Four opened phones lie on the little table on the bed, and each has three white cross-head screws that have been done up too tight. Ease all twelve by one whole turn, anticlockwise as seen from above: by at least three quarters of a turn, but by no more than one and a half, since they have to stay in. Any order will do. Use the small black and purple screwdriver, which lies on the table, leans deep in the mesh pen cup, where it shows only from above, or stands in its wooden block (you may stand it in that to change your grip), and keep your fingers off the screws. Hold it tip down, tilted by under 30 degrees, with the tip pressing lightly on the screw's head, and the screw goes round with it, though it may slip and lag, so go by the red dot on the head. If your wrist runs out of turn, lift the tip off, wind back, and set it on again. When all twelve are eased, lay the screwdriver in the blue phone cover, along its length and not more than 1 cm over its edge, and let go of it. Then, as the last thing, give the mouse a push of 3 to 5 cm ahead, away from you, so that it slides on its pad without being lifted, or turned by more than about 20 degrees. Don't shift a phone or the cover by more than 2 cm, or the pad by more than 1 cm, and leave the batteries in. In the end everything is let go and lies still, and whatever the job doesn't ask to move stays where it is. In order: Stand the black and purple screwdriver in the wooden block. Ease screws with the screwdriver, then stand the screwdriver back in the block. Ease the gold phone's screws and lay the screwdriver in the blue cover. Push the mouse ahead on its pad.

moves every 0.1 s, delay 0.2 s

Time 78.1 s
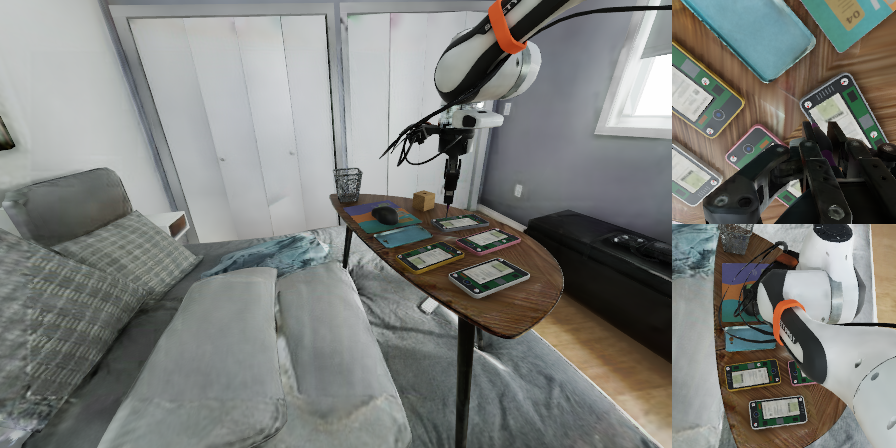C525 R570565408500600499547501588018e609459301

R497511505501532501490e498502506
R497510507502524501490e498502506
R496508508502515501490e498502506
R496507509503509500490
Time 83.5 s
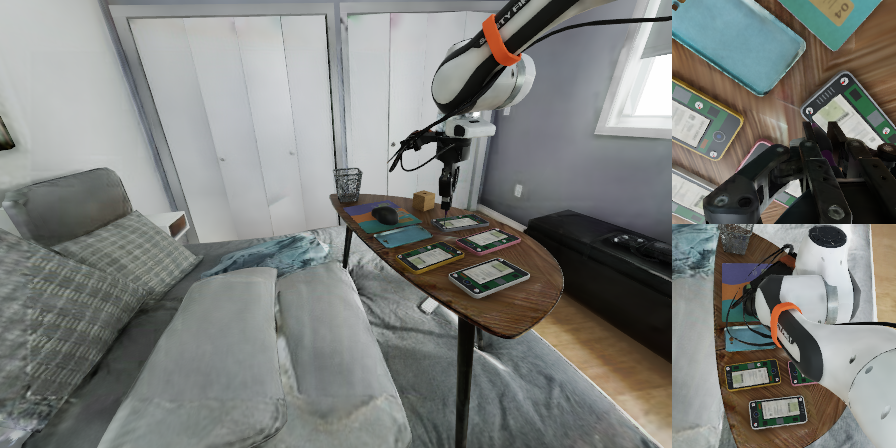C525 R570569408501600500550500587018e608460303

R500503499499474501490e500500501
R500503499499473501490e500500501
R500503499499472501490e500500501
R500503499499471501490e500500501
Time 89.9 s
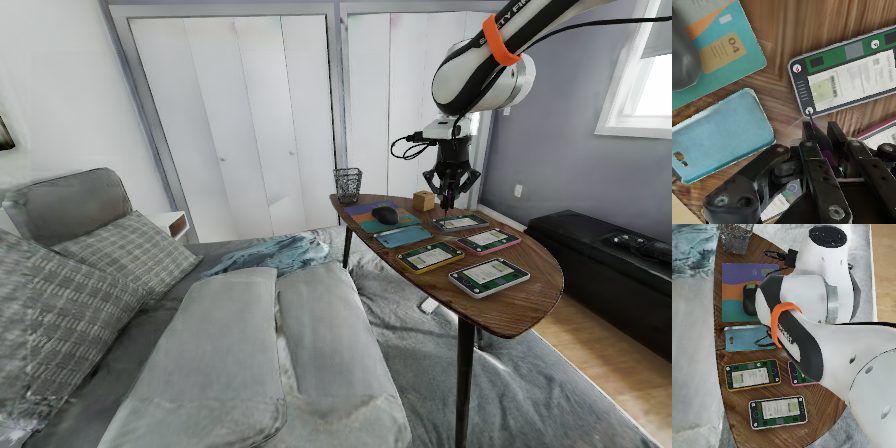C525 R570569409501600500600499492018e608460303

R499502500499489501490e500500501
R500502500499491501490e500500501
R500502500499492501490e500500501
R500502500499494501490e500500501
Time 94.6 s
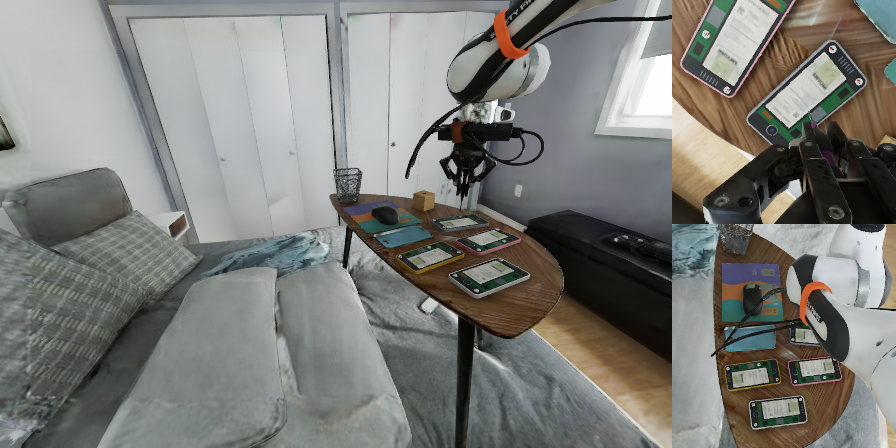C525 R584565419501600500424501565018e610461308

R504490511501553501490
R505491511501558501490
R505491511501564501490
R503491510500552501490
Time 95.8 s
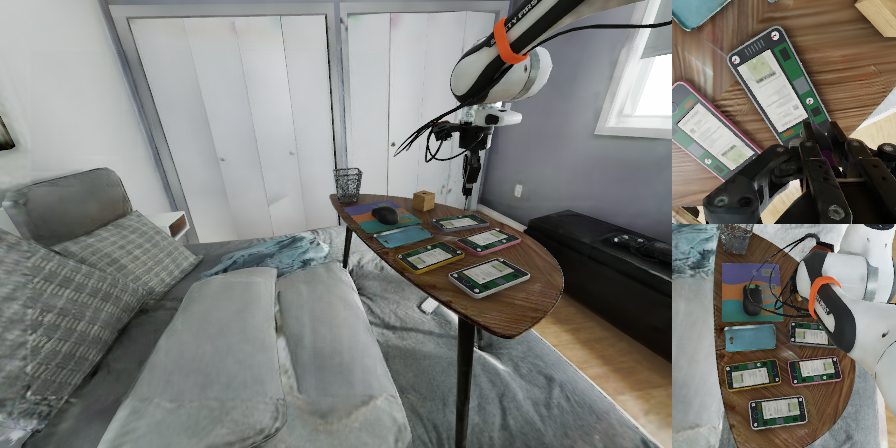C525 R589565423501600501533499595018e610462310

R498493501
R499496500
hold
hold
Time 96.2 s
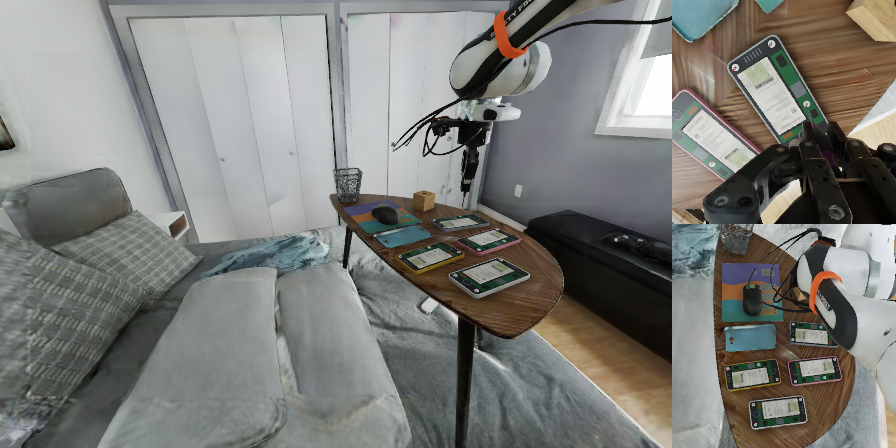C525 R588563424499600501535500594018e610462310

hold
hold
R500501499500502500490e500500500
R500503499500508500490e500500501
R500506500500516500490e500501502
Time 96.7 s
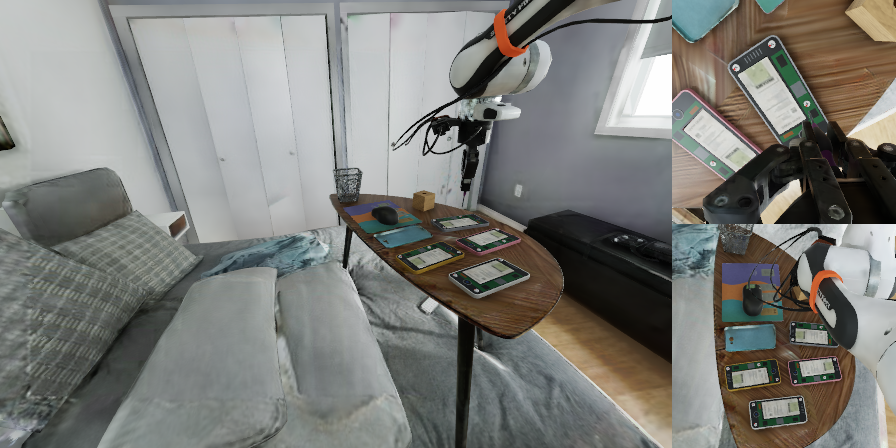C525 R588562424499600500535500594018e610462311

R500509500500525500490e500501503
R500512501500532500490e500502505
R500513501500536500490e500502505
R500514502500537500490e500502505
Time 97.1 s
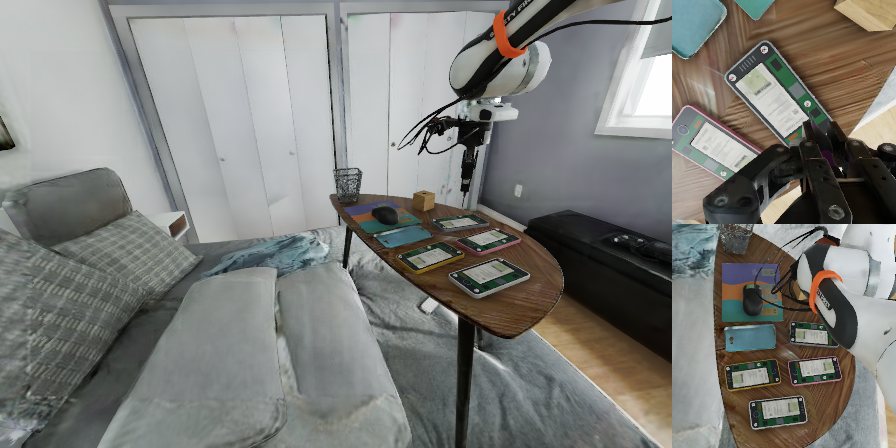C525 R588564424500600500555500584018e609462311

R501513503501535500490e500502505
R501512504502530500490e501502504
R500509504502522500490e501501502
R500506505503513500490e501500501
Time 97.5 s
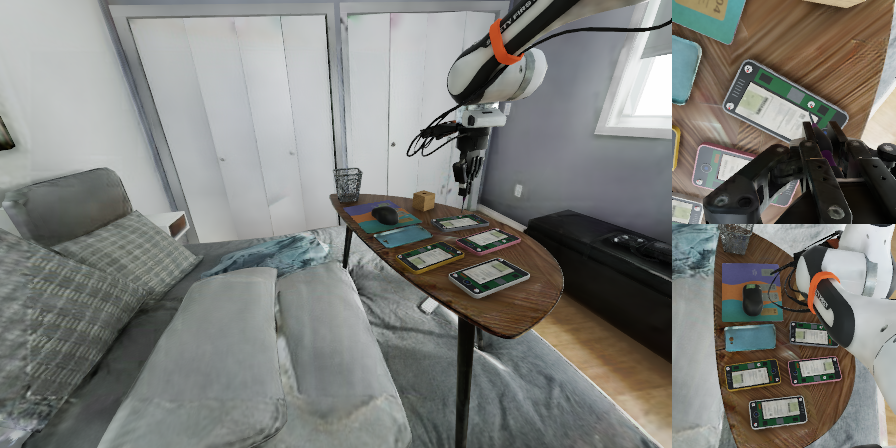C525 R588567424500600498581501559018e609463312

R500504505503506500490
R500503505503503500490
R500503505503501500490
R500503505503500500490
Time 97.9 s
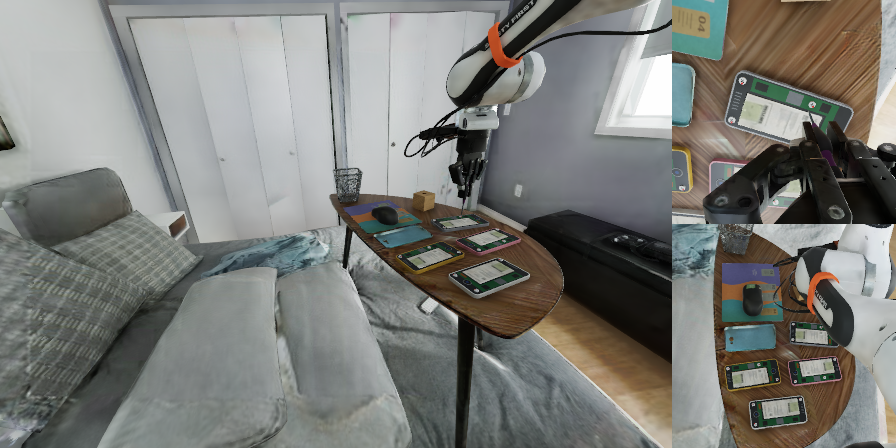C525 R588568423500600497587501550018e609463313

R501503504
R502503502
R502502501
hold
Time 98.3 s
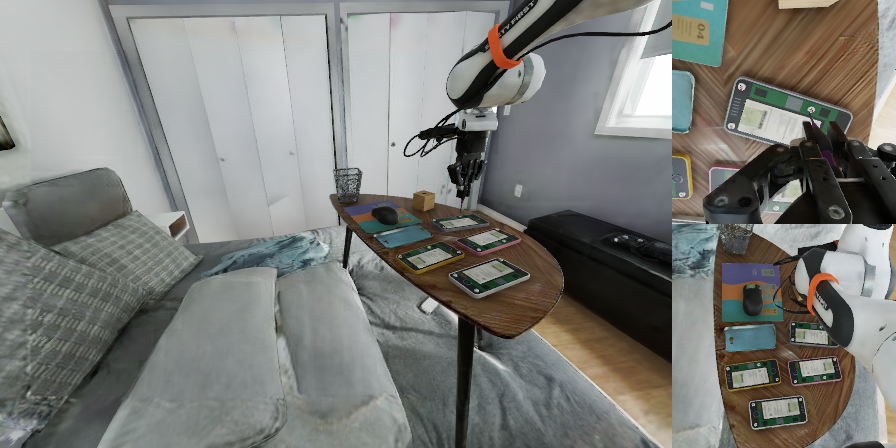C525 R587568425499600500587501549018e609463313

hold
hold
hold
R501501499e500500500
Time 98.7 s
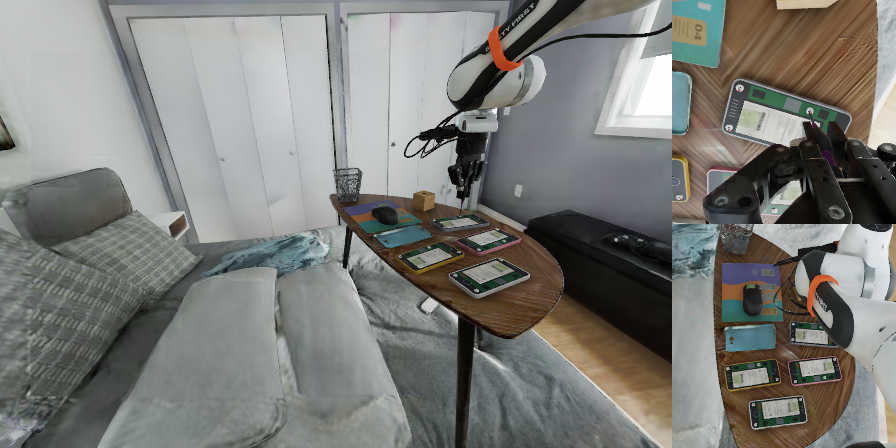C525 R588569425500600500587500550018e609463313

R501503499e500500501
R500505498499500500490e500501502
R500504499e500501502
R500503499
R500503499
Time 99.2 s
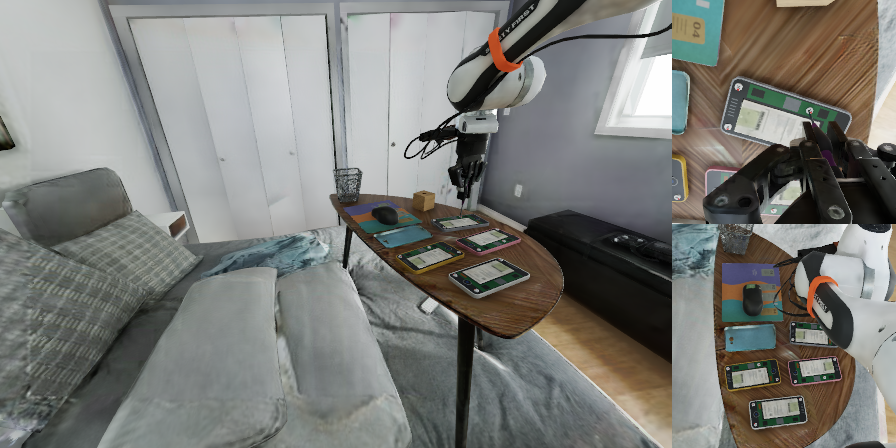C525 R588569425500600500587500550018e609463313

R500503499
R500503499
R500503499
R500503499
R500503499
R500503499
R500503499
R500503499e500501502
R500503499e500501502
R500503499499498500490e500501502
R500503499499496500490e500501502
R500503499499494500490e499501502
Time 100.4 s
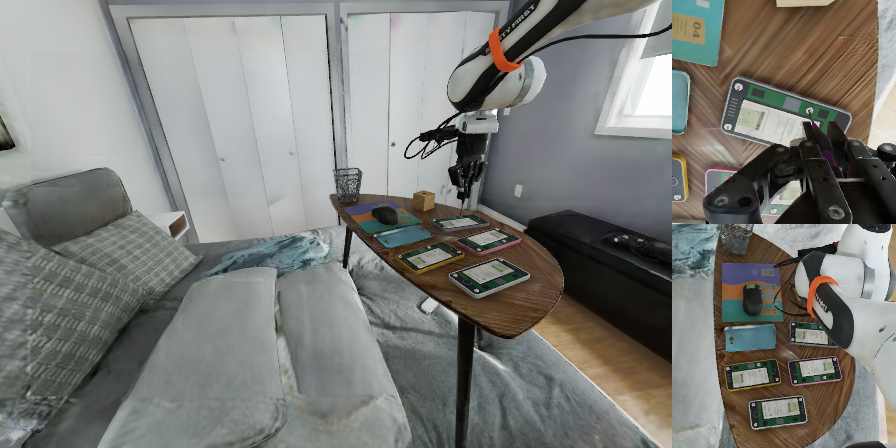C525 R588569425500600500587500550018e609463313

R500503499499491500490e499501502
R500503499499489500490e499501502
R500503499499488500490e499501502
R500503499499486500490e499501502
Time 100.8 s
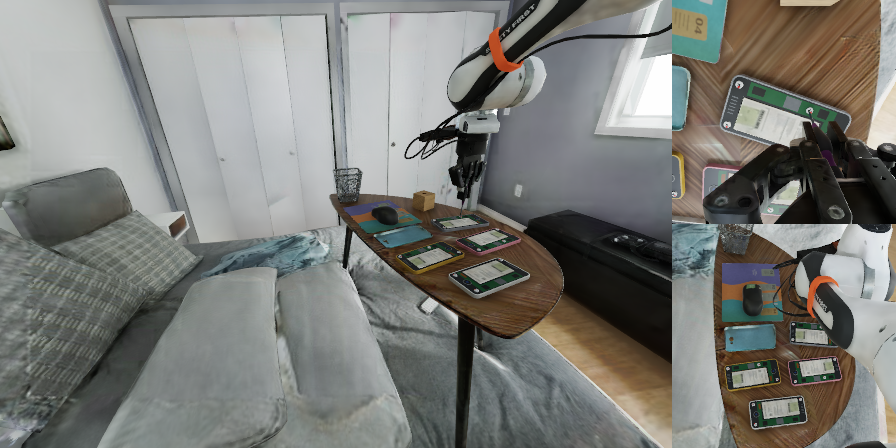C525 R588569425500600500584500555018e610463313

R500503499499485500490e499501502
R500503499499483500490e499501502
R500503499499482500490e499501502
R500503499499480500490e499501502
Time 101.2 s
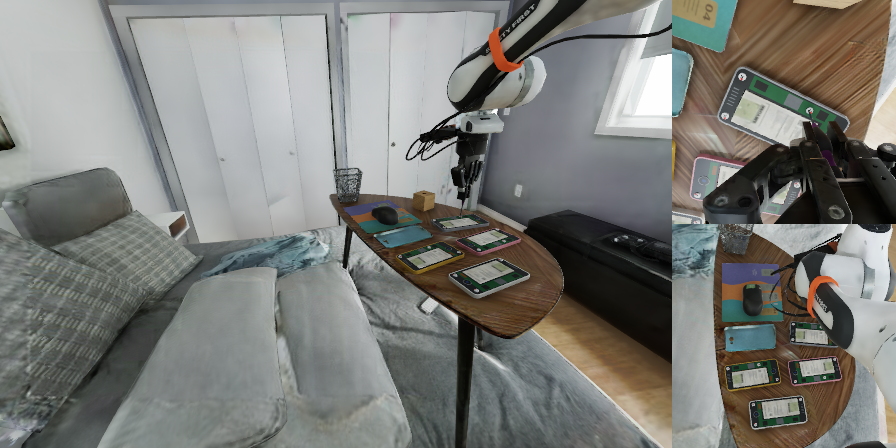C525 R588569425500600500576500565018e610463313

R500503499499479500490e499501502
R500503499499478500490e499501502
R500503499499477500490e499501502
R500503499499475500490e499501502
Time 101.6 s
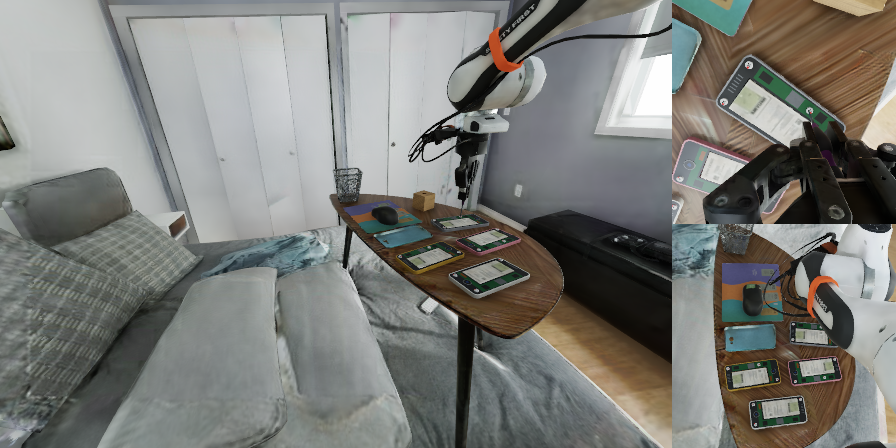C525 R588569424500600500563500578018e610463313

R500503499499474500490e499501502
R500503499499473500490e499501502
R500503499499472500490e499501502
R500503499499471500490e499501502
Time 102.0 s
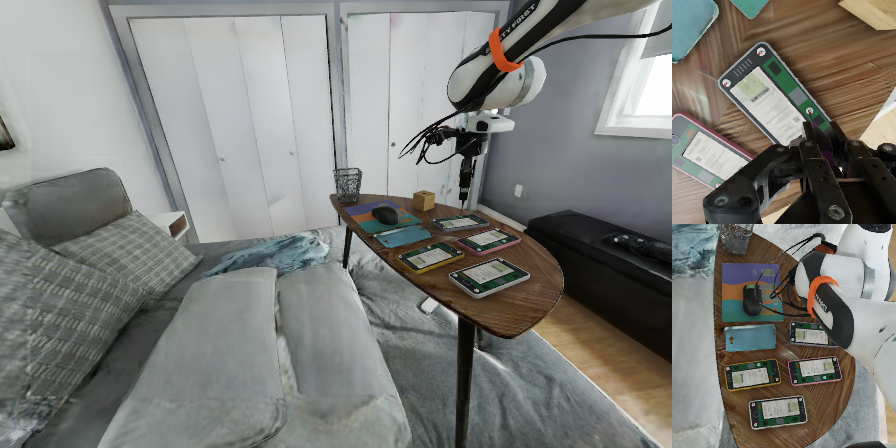C525 R588569424500600500542500591018e610463313

R500503499499470500490e499501502
R500502499499469501490e499501502
R500502499499468501490e499501502
R500502499499467501490e499501502
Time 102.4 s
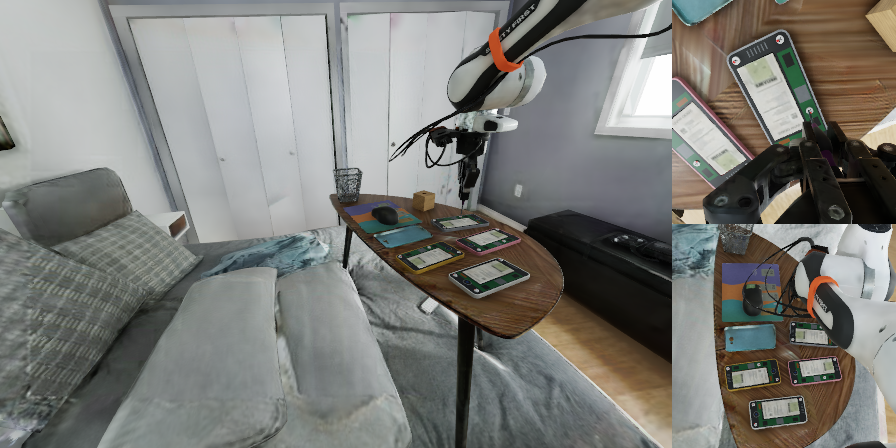C525 R588569424500600499515501599018e610463313

R499502499499467501490e499501502
R499502499499466501490e499501502
R499502499499465501490e499501502
R499502499499465501490e499501502
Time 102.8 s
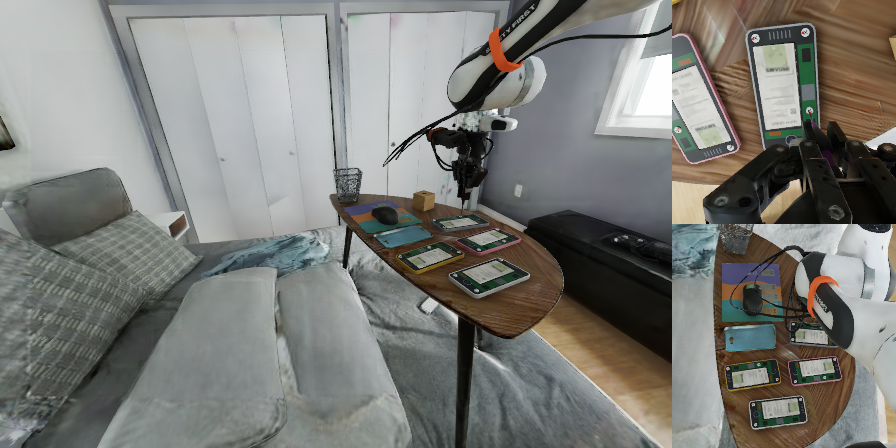C525 R588569424500600499483501599018e610463313

R499502499499464501490e499501502
R499502499499463501490e499501502
R500502499499463501490e499501502
R500502499499462501490e499501502
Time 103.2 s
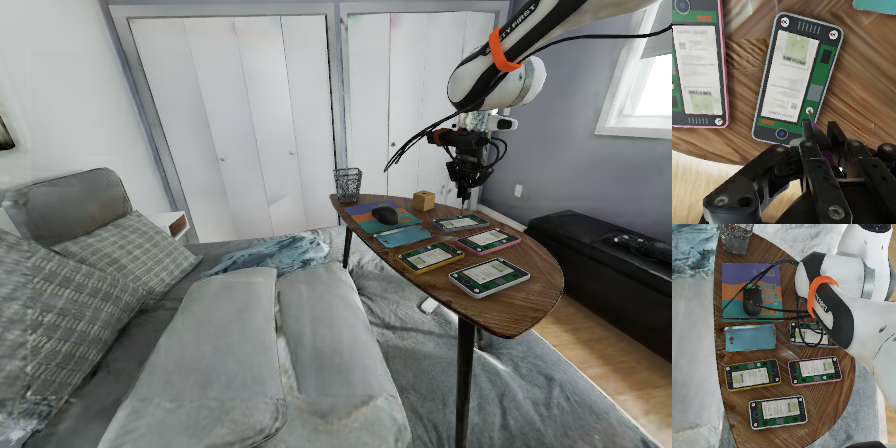C525 R588569424500600499450501587018e610463313

R500502499499462501490e499501502
R500502499499462501490e499501502
R500502499499461501490e499501502
R500502499499461501490e499501502
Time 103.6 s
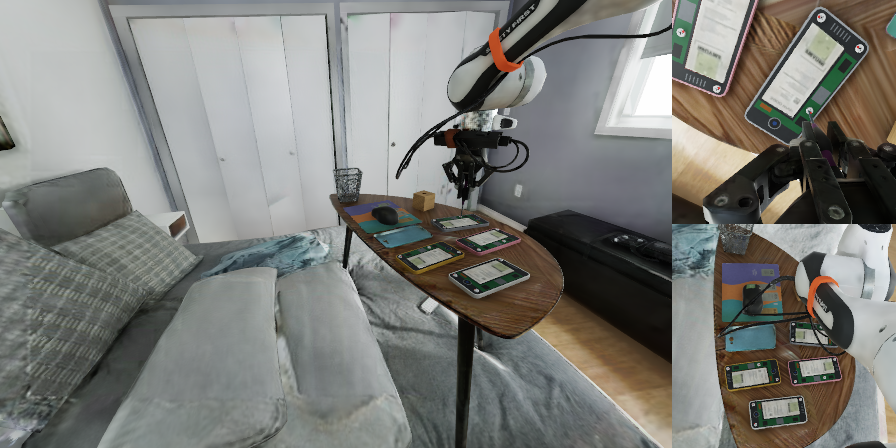C525 R588569424501600499422501563018e610463313

R500502499499460501490e499501502
R500502499499460501490e499501502
R500502499499460501490e499501502
R500502499499460501490e499501502
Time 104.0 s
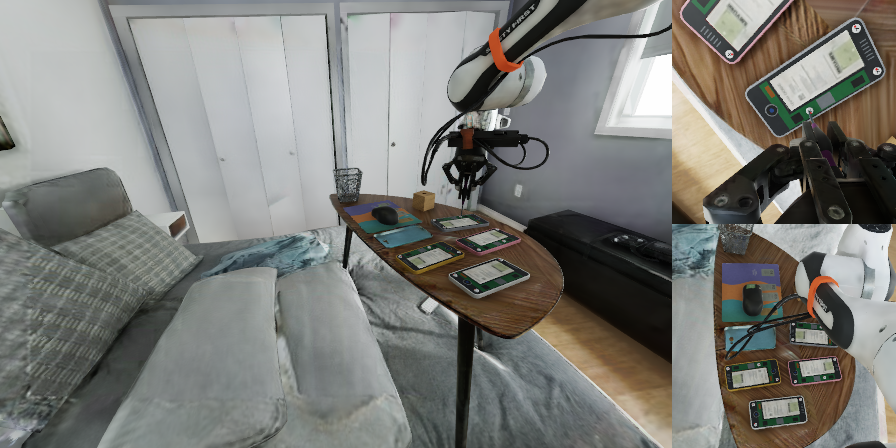C525 R588569424501600499404501528018e610463313

R500502499499460501490e499501502
R499502499499460501490e499501502
R499502500499460501490e499501502
R499502500499459501490e499501502
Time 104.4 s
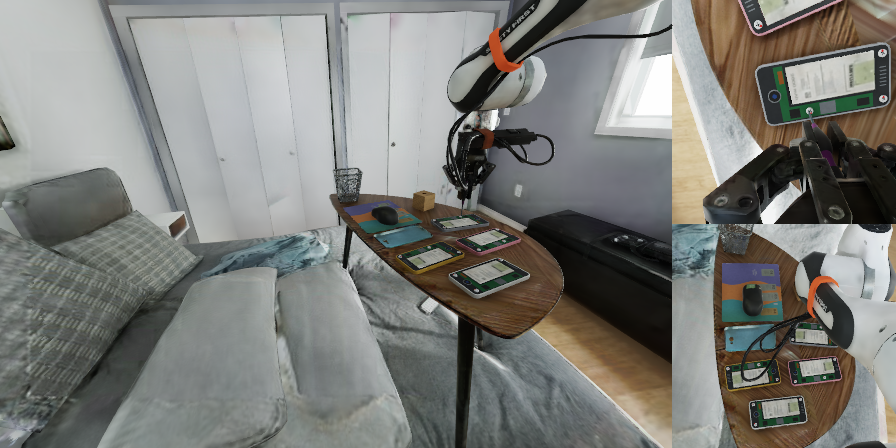C525 R588569424501600499401501489018e610463313

R499502500499459501490e499501502
R499502500499460501490e499501502
R499502500499460501490e499501502
R499502500499460501490e499501502
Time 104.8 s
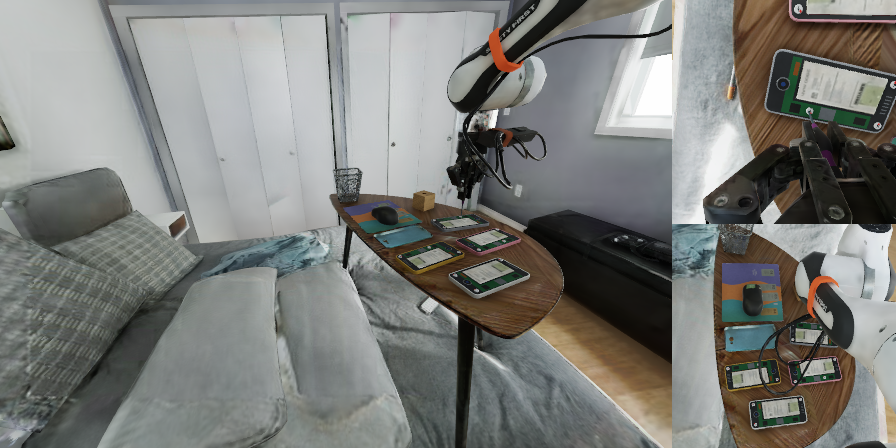C525 R588569424501600499413501451018e610463313

R499502500499460501490e499501502
R499502500499460501490e499501502
R499502500499461501490e499501502
R499502500499461501490e499501502
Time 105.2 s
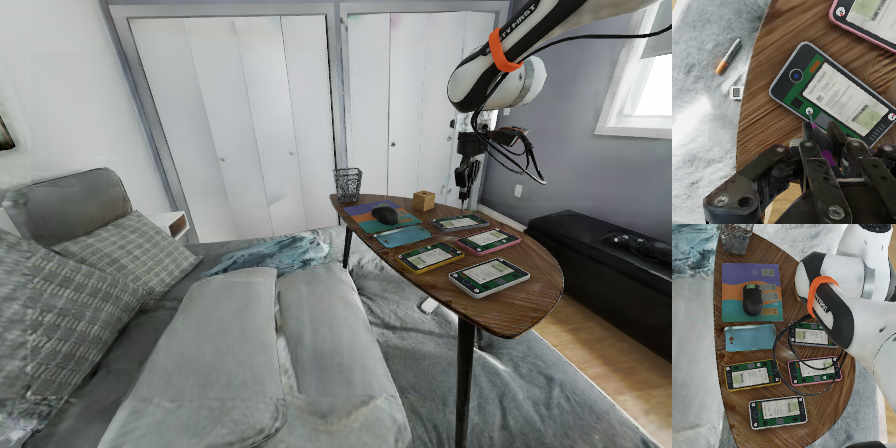C525 R589569424501600500438500421018e610463313

R499502500499461501490e499501502
R499502500499462501490e499501502
R499502500499463501490e499501502
R499502500499463501490e499501502
